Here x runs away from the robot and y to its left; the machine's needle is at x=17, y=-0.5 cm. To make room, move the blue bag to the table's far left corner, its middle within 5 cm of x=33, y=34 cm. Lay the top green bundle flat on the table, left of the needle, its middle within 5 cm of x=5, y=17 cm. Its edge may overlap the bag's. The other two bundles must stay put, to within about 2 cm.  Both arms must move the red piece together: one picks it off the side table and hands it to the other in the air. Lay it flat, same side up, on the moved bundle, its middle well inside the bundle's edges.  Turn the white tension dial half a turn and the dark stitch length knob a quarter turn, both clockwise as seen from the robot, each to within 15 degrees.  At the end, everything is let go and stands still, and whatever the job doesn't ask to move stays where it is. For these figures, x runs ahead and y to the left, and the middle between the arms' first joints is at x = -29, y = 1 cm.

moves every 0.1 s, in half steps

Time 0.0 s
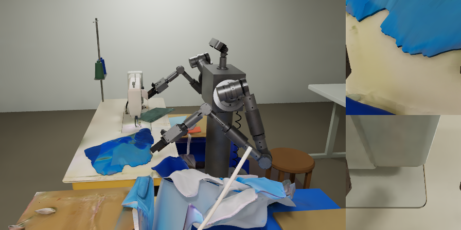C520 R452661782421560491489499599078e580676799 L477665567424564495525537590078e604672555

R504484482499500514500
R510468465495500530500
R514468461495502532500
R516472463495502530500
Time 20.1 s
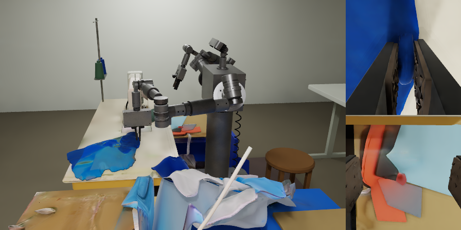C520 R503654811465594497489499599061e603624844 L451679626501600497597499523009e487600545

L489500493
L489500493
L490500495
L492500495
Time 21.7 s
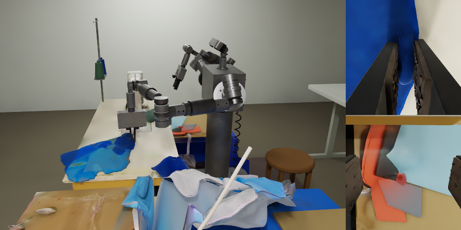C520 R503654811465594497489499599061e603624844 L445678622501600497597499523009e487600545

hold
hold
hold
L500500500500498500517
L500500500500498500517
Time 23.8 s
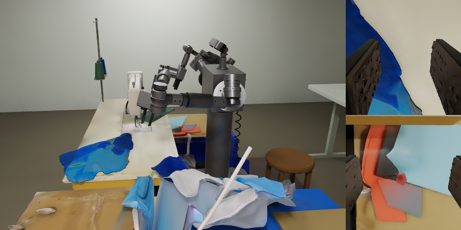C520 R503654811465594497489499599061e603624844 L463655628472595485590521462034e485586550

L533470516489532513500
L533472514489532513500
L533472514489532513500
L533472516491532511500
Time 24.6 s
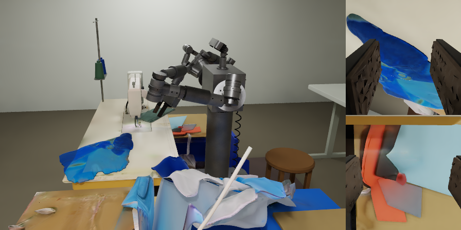C520 R503654811465594497489499599061e603624844 L478643634448585490556524421034e484576559

L533470516489532513500
L533470516491532513500
L533472516491532513500
L535472516489534513500
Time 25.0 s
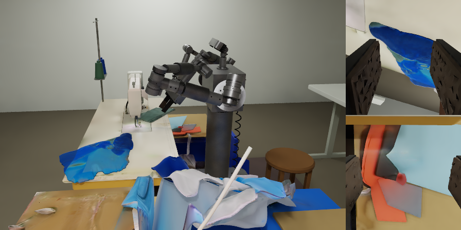C520 R503654811465594497489499599061e603624844 L485637638439579497532522408034e483571564

L519482510493518507500
L504494502
hold
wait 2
L494508517500504500500e497504508
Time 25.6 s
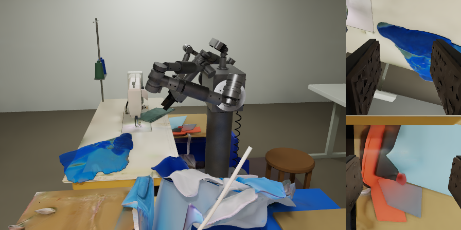C520 R503654811465594497489499599061e603624844 L486635639437577499526521406034e483570567

L478526560500512498500e491512531
L456548610498522500500e484522561
L438572646496530504500e483532589
L428592663491538511500e485542603
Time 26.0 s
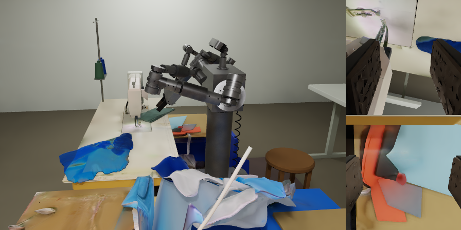C520 R503654811465594497489499599061e603624844 L475647665436576510508519402034e481575580

L426604665486544519500e490548610
L431606654483548524500e499550606
L446598633481548526500e504546593
L465576599484540522500e507538571
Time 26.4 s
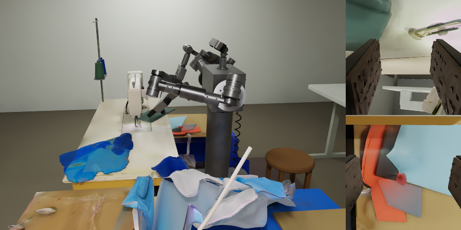C520 R503654811465594497489499599061e603624844 L461668696429566524472505404034e480584600

L484546559491524513500e506524543
L500518522495508506500e502510518
hold
hold
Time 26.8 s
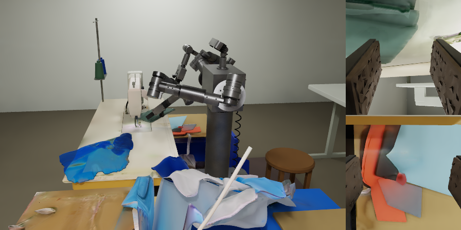C520 R503654811465594497489499599061e603624844 L460672701428564527465500406034e481587605

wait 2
L496502500
L494504499
L494504499
L494504499
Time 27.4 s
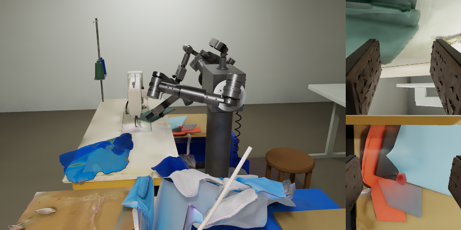C520 R503654811465594497489499599061e603624844 L459673701428564527465500406034e481587605

L494504501
L494504501
L494504499500502500500
L494504499
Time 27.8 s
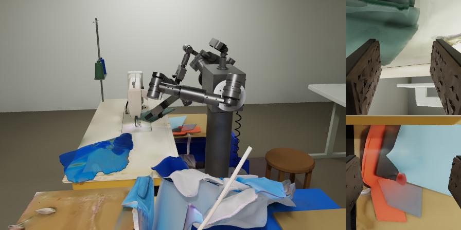C520 R503654811465594497489499599061e603624844 L458673701428564528464500407034e480587604

L492504501
L494504501
L494504499
L498506500
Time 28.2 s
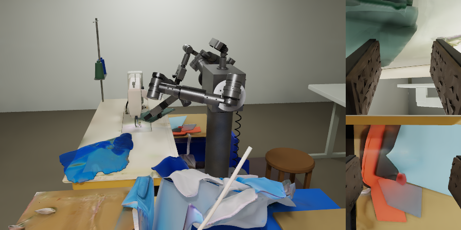C520 R503654811465594497489499599061e603624844 L457674701428564528464500407034e480588604

L500508500
L500508500
L500508500
L500508500
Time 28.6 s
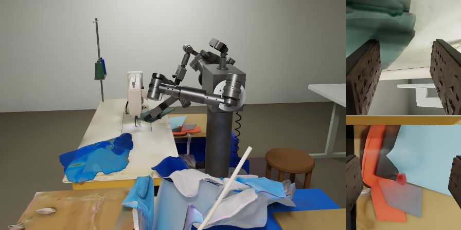C520 R503654811465594497489499599061e603624844 L456675701428564528464500407034e480589604

L500508500
L500508500
L500500500
L500500500
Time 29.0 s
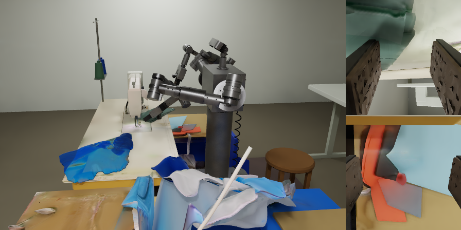C520 R503654811465594497489499599061e603624844 L456676702428564528464500407034e480589604

hold
hold
L500502500500500500466
L500502500500500500466
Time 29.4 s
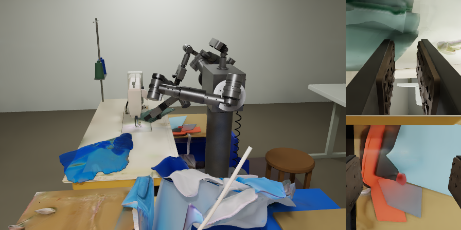C520 R503654811465594497489499599061e603624844 L456676702428563528464500407012e480589604

L500502500500500500486
L500500500500500500491
L500500500500500500491
L500500500500500500491
hold
hold
L498502500
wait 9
L527476489500494496491
